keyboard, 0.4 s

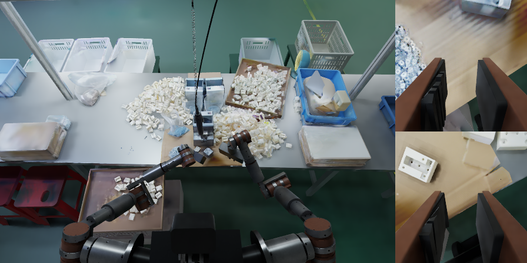R 179 1237 649, 13 97 22, 86 1 -51, 20. L -33 1249 662, 21 92 32, 84 -1 -54, 19. Camera 1311, -2 83 56, 100 2 0

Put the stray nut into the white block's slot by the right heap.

R> a25 f5 w2 x1 L> a77 r8 w13 k2 q6 j1 x1
